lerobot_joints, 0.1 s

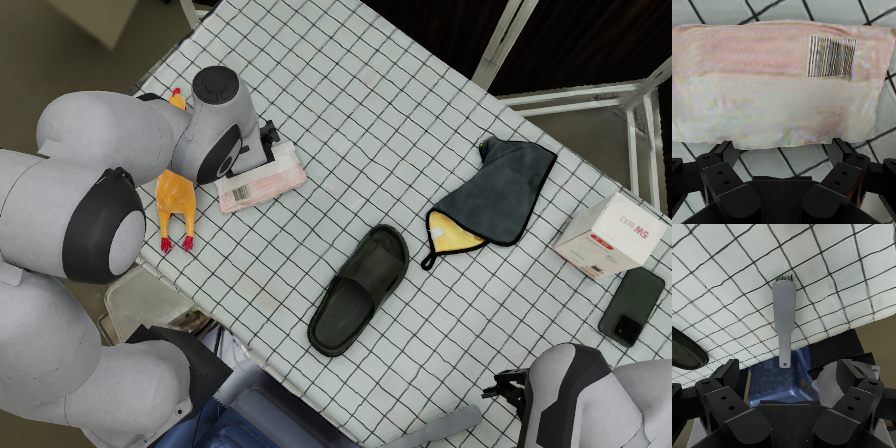R joints 17 -5 -25 -141 10 106 -28, 335 -252 177, -46 26 -85, -49 -87 0, 85. L joints 31 19 -10 -143 10 161 85, 438 401 11, 0 -1 -100, -88 47 0, 80. Camera 243 7 1237, 16 13 -98, 64 -77 0
{"right_j1.pos": 17.2, "right_j2.pos": -5.1, "right_j3.pos": -25.1, "right_j4.pos": -140.8, "right_j5.pos": 9.7, "right_j6.pos": 105.9, "right_j7.pos": -27.8, "right_grip.pos": 100, "left_j1.pos": 30.6, "left_j2.pos": 19.4, "left_j3.pos": -9.8, "left_j4.pos": -143.1, "left_j5.pos": 9.8, "left_j6.pos": 161.5, "left_j7.pos": 85.2, "left_grip.pos": 94}

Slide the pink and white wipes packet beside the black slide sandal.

{"right_j1.pos": 17.2, "right_j2.pos": -5.1, "right_j3.pos": -25.1, "right_j4.pos": -140.8, "right_j5.pos": 9.7, "right_j6.pos": 105.9, "right_j7.pos": -27.8, "right_grip.pos": 100, "left_j1.pos": 27.6, "left_j2.pos": 16.7, "left_j3.pos": -9.5, "left_j4.pos": -148.2, "left_j5.pos": 9.0, "left_j6.pos": 164.4, "left_j7.pos": 79.0, "left_grip.pos": 94}
